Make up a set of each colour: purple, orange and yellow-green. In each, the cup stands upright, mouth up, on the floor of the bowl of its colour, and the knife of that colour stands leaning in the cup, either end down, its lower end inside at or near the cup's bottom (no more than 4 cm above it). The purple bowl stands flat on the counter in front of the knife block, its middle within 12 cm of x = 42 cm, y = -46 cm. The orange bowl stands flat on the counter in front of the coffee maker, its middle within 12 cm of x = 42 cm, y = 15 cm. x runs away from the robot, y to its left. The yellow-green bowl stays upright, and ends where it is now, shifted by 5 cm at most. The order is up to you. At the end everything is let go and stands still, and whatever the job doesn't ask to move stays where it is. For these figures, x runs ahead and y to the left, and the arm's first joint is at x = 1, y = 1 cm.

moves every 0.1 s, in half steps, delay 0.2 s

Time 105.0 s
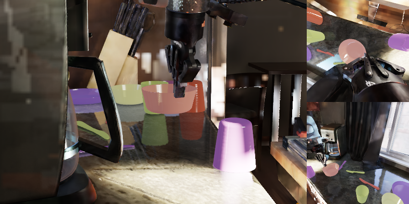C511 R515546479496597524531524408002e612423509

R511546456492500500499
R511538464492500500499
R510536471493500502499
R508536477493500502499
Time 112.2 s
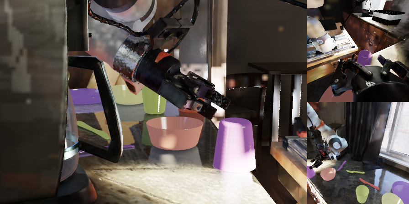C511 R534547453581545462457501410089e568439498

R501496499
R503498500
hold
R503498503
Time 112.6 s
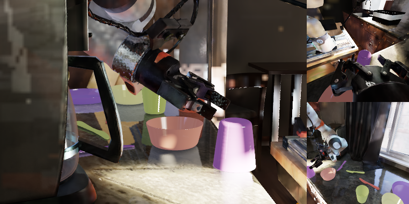C511 R534547452581545463458501409089e568439497

R503498503
R504498501
R504498501
R503498500
R517518494
R525536488
R530546485
R529554483
R523554483
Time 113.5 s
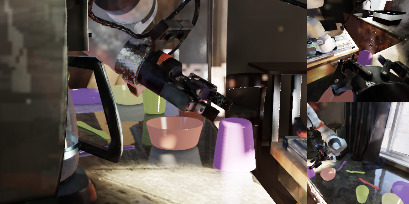C511 R537548452582544463458502409089e568439497

R516552485
R508542488
R505538488
R504536490
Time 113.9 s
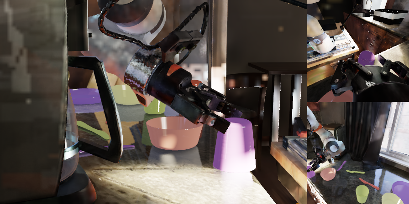C511 R540553451582544463458502409089e568439496

R505538488
R507540487
R507540487
R507538487
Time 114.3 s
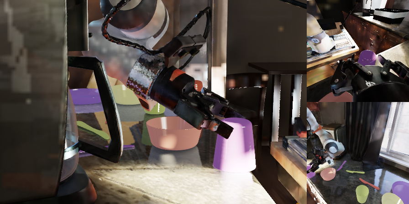C511 R542555450582544463458502409089e568439496

R502532489
R500528492
R497524492
R497524492
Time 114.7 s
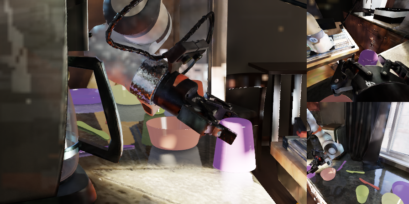C511 R543557450582544463458502409089e567440495

R497524492499500504460
R497524492499500504460
R498520493499500501460
R498512496500502500460
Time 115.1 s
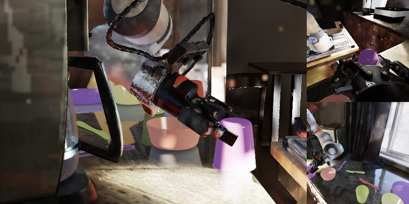C511 R543558449581545463458501409075e567440495

R497506500500502500460
R496506502500502500460
R496506502500502500460
R497506503
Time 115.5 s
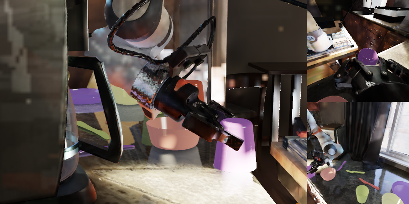C511 R543559448581545463458501409065e567440495

R497506503
R497506503
R497506503
R497506503
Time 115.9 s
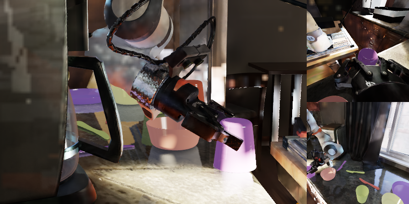C511 R543559448581545462457501409065e567440495

R499506501
R499506501
R499506501
R499506501
R499506501
R499506501
R499506501
R499506501
R499506501
R499506501
R499506501
R499506501
R497492503502500504490
R497476503
R493448507508504515490
R489420512511506524490
R488394519517510532490
R496374528520510535490
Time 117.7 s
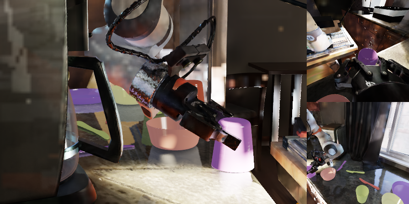C511 R540558448578548461456500410065e570438496

R497370541523510537490
R499374548523510537490
R495384555524510536490
R494394560524512536490
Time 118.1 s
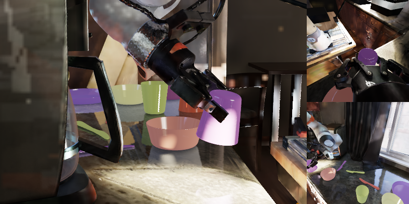C511 R535544451566564461451499413065e584430501

R489404566525512534490
R485410570524512533490
R478420575525512532490
R474428579525512532490
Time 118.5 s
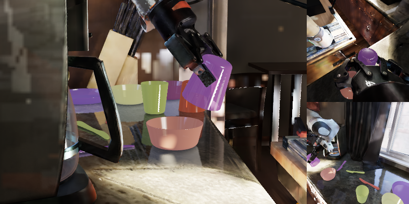C511 R530531458552578465446498416065e599425506

R469440583525512532490
R467448586525512532490
R465458588525514532490
R464466589527514530490
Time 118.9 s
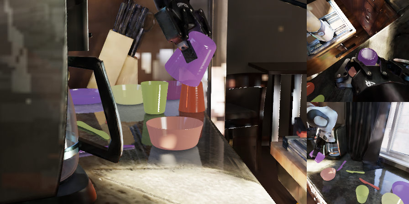C511 R522524468536589472441498419065e609423508

R464478589527514530490
R463486588528512529490
R464498586528512529490
R464508584528512529490
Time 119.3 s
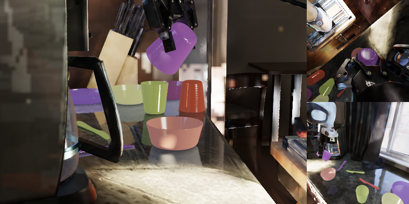C511 R512522481519596481436498423065e614423510

R467518581528512529490
R469526578531512528490
R472534575531512528490
R475540569531514528490
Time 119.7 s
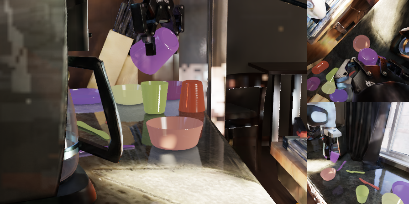C511 R503527492504600493432498427065e615423510

R476548565529514527490
R477556560531514526490
R477564555531512526490
R477570549532512524490
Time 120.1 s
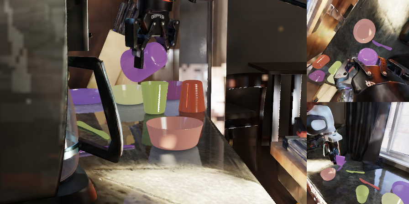C511 R497535502489599508428497431065e614423508

R479576543531512523490
R479578541531514523490
R482580535531514523490
R483574530528514523490
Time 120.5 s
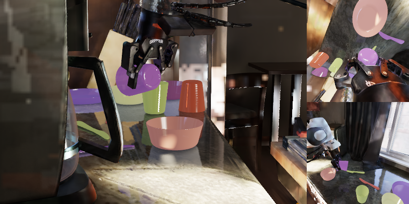C511 R494547508477594524424498435065e607424507

R484556523522510517490
R482544519518508516490
R480530519516508515490
R477522519516508515490
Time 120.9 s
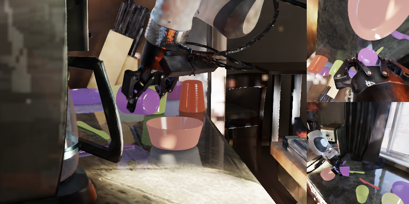C511 R494560511471589535421499438065e598425506

R475508518513506512490
R477504519513504509490
R477500522514504508490
R478498524514504508490
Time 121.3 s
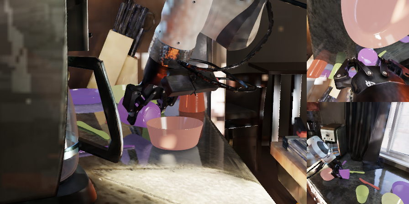C511 R493565510468587538420497440065e592426507

R480498525513504507490
R480498525513504507490
R480498525513504507490
R481498523514504505490
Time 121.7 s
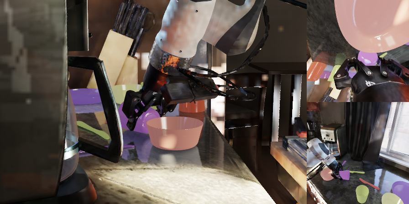C511 R493568510468586539420497440065e589427507

R484496523513502504490
R485494522513502504490
R487494523511502502490
R488494522511504502490
